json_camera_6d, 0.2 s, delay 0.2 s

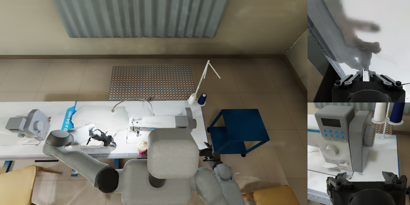R 334 307 1273, -24 -31 92, 96 -23 17, 89. L -314 361 1422, 47 58 67, 28 -81 51, 15. Camera 1414, 2 -53 -85
{"right": {"position": [0.334, 0.307, 1.273], "rotation": [-0.157, -0.921, -0.356, 0.958, -0.230, 0.173], "gripper": 0.089}, "left": {"position": [-0.314, 0.361, 1.422], "rotation": [-0.840, 0.054, 0.540, 0.279, -0.812, 0.513], "gripper": 0.015}}

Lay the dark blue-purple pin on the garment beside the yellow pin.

{"right": {"position": [0.334, 0.307, 1.273], "rotation": [-0.157, -0.921, -0.356, 0.958, -0.230, 0.173], "gripper": 0.089}, "left": {"position": [-0.317, 0.363, 1.425], "rotation": [-0.837, 0.047, 0.545, 0.288, -0.810, 0.511], "gripper": 0.000}}
